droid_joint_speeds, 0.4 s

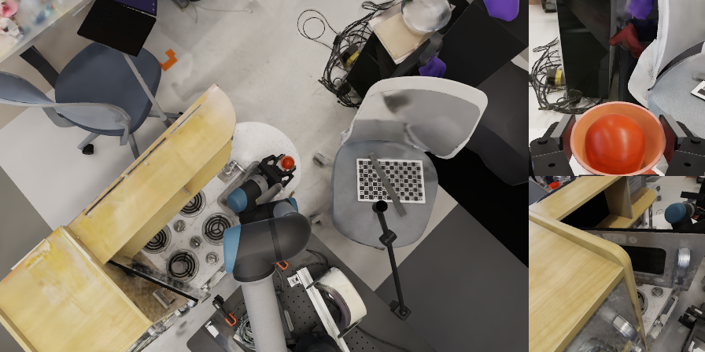R joints -211 -23 96 -209 -141 37, 556 -406 116, -2 -90 -44, -100 2 1, 54. Camera 363 -111 1483, 16 -14 -98, -69 -73 -1

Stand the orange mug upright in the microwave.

[-0.03, -0.10, 0.11, -0.14, 0.11, -0.16, 0.83]
